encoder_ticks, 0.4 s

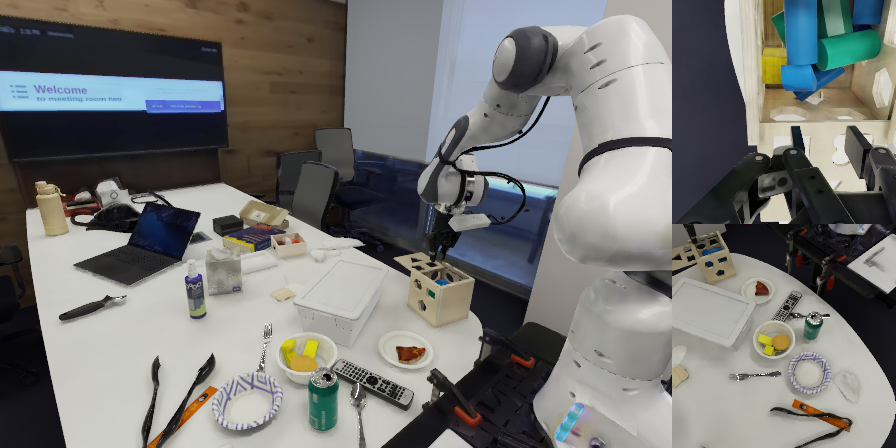R joints -34 36 -2 -113 7 155 -28, 512 -365 181, 10 -1 -100, 26 97 2, 36. Camera -35 572 662, 70 -62 -34, -66 -75 2
1658,2459,2026,757,2133,3809,1725,36

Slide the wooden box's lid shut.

1659,2521,2049,838,2150,3859,1729,36
